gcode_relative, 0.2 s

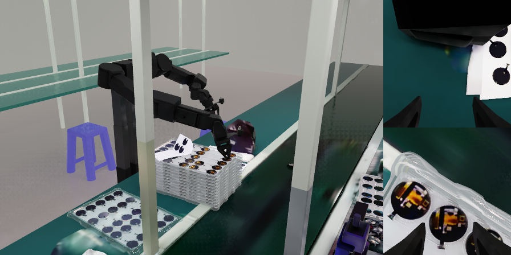R 683 -147 183, 25 19 -95, 60 -80 0, 50. L 356 317 166, 51 8 -86, 18 -98 1, 56. Camera 1376 -1470 861, -52 78 -34, 83 56 0

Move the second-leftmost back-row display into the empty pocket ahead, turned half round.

T1 G91 G1 X-0.1 Y-0.4 Z-2.6 A0.0 B0.0 C0.0 S49.1
T2 G91 G1 X0.0 Y0.0 Z0.0 A0.0 B0.0 C0.0 S56.7
